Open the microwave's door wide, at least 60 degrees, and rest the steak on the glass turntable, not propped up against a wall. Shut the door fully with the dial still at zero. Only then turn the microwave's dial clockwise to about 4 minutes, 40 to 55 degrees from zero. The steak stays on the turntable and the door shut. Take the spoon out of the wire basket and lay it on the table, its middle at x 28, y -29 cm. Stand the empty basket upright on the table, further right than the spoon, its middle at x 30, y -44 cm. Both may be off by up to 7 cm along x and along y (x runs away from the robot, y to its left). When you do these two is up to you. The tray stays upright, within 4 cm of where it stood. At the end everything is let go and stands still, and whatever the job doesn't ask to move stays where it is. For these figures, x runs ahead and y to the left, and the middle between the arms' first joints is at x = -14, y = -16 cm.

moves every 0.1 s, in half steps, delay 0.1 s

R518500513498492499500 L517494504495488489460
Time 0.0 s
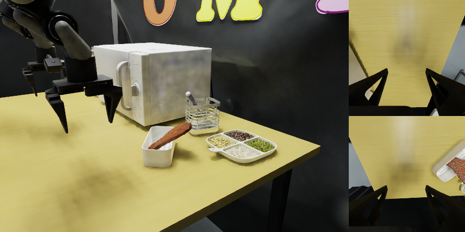C519 R457549374502600501582498556089e445463298 L404550448500600500418500442089e329462462

R531500529497482498500 L533486509491478481460
R541498539498478496500 L535484513491474479470
R536496543498476496500 L533486506488474479491e496492499
R538496540498476496500e516494533 L533486506488474479500e498488499
R538496540498478496500e513496534 L539482518492474477500
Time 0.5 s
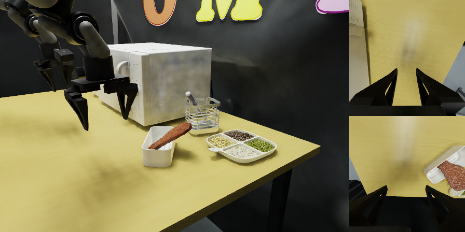C519 R468548381505600499572496569089e447464303 L413546450518598492434506425044e328463463

R536498538497478498500 L543478519493474475500
R534500539497476498500 L535486513491472479500
R538498540496478495500 L533490512488472479500
R536498538495478497500 L538486515489474477500e501492498
R537498541497476498500 L536486518491472479500e504490498
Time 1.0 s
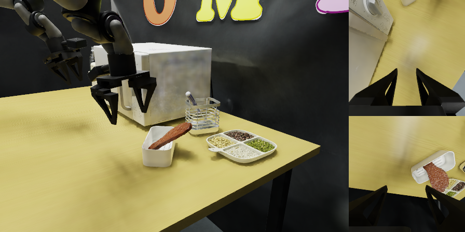C519 R478548389508600497559497581089e451464310 L424542454541591491456511411044e328463463

R538498540498478496500 L538480515491472479500
R538500537496478495500 L546474511490474476500
R535500537495476497500 L543480516490474476500
R535500540495478497500 L537488514489474477500
R535502540495478497500 L538486512489474477500
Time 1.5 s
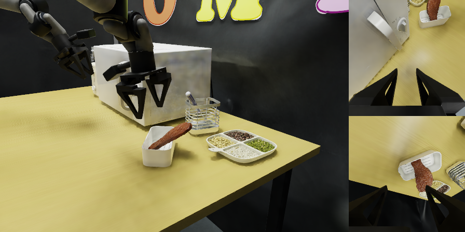C519 R490547397513599497544497590089e453467317 L434537457560580496481509402044e329464464

R516504526498486499500 L523490506495484487500
R514502522498488499500 L520492507495486489500
R518504523497484498500 L524490507492482487500e510500500
R521504525497486498500 L527488507493484485500e512500501
R506504516497490500500 L515492503499492492500
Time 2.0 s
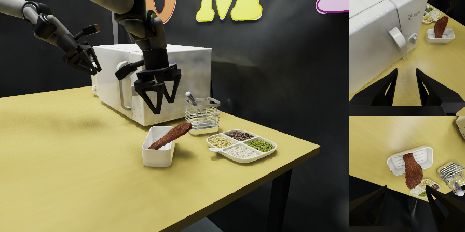C519 R497547403516599497533497594089e455469323 L440535459569572501497504400044e330466464

R502506514497492500500 L515490506499492492500
R508506513496492499500 L514492508496490492500
R510504514497492498500 L514492505496490492500
R503504512498492499500 L510496503496492495500
R502504511497492500500 L509496504498494496500
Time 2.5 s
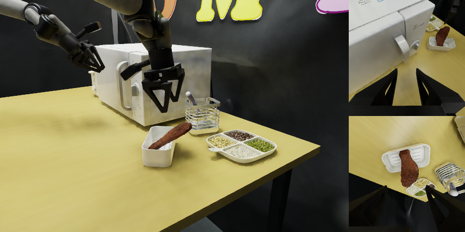C519 R499547405517599497528498596089e455471326 L443533460573568504504502400044e331467464

R506504509497494500500 L511494505499494494500
R505504511498494499500 L509496504497494493500
R502504511498494499500 L508496503496494495500e508492499
R499504509 L505498503e508488499
R495504507 L503494502
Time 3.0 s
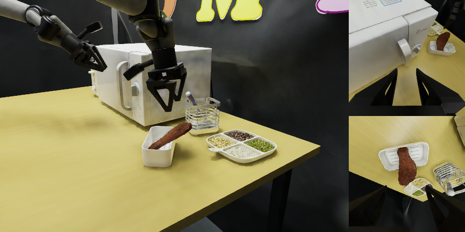C519 R501547407517598497525498597089e456471328 L444533461575566506508500400044e332468464

R497504505 L506492502
R498504503
R496504502
R495504504
R495504504
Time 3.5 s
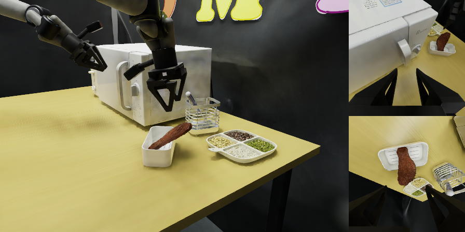C519 R501547407517598497525499597089e456471329 L445532461576565506508500400044e332467464

R496502502
hold
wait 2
R504528498500498500500 L522512501
R511556495500494500500 L542524500
R510574497500494503500 L548526498
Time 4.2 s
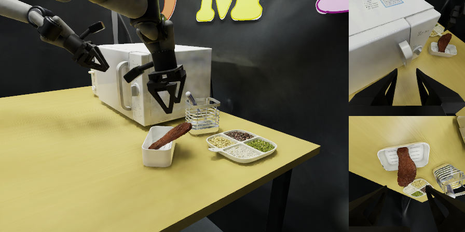C519 R502552406518598496522500598089e456474330 L449533462576564507510500400044e335469465

R507572500502494501500 L541530495
R507554507 L530528499502500501489
R505540506 L524524497500500500489
R505528506 L518518498500502500494
R505524506 L516516499e518504498
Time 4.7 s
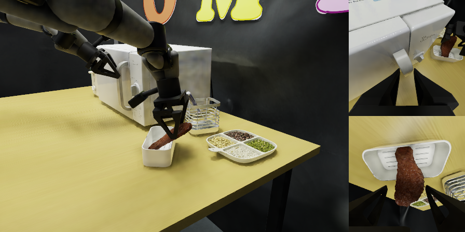C519 R504566405517598496519501598089e456481333 L457539462577564508510500401032e343476465

R503514507 L508510499e513496499
R500504507 L502504494
R503498507503498500460 L502498497500502500467
R503498507503498500460 L501498496500502500467
R503496507503500500460 L500500500500500500478
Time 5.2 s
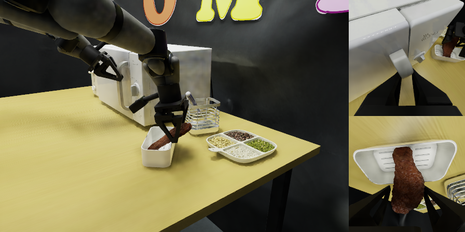C519 R504568405517598496519501598066e455482334 L458541461576565507509500400023e345477465

R504496505503500500460 L499500502500500500478
R502498504503500500460 L499500502500500500478
R502498504503500500460
R506472502 L484500491500504500490
R510446500 L470500483500506500490
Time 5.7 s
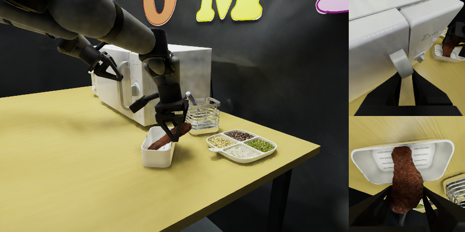C519 R504568406517598497518499598066e456481334 L458541461576565507509500400023e343476465

R507428500 L446498479500508503490
R511424495 L431498473500510503490
R503452492 L448498483499508502490
R498456496 L451498489500508500490
R495452494 L439500486499510502490
